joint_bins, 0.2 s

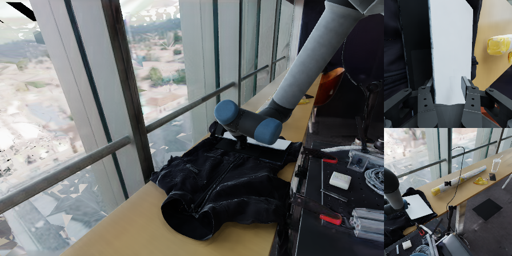R joints -188 -45 110 -164 -136 -12, 580 -129 78, 0 -73 -69, -1 -69 73, 40. Camera 334 578 474, 55 -72 -41, -81 -57 -8

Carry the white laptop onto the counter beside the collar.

120 110 130 138 137 118 120
